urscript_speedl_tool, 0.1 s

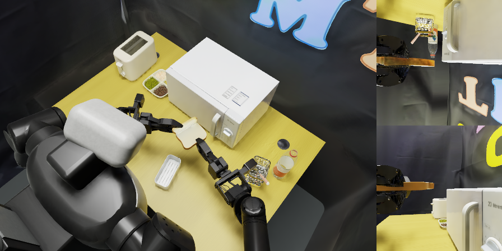R 28 943 484, -54 0 84, 0 100 0, 6. L -39 936 541, 99 0 -12, 0 -100 0, 10. Camera 1194, -1 86 50, 100 1 0

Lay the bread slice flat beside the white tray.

speedl(in_tool([0.000, -0.009, 0.000, 0.00, 0.00, 0.00]), a=5) # right
rq_move(255) # right
speedl(in_tool([0.000, -0.006, -0.001, 0.00, 0.00, 0.00]), a=5) # left
rq_move(132) # left
